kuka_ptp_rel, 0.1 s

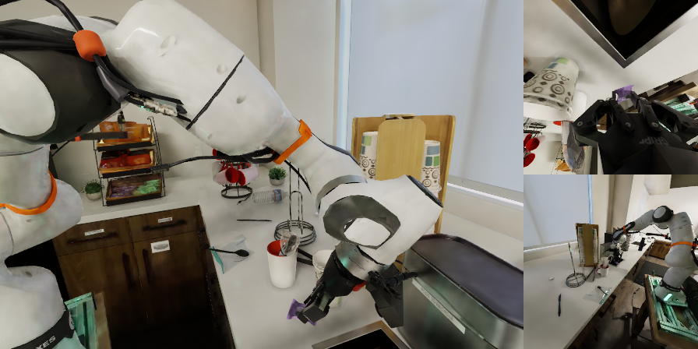R joints -61 36 30 -103 -1 107 -148, 467 -237 83, -25 47 -85, -89 -45 1, 40. Camera 144 -561 511, 55 80 -26, 82 -58 -5

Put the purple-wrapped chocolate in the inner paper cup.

PTP_REL {A1 0.34, A2 -2.23, A3 0.42, A4 -1.17, A5 0.10, A6 1.69, A7 1.85}
GRIP(0.0)
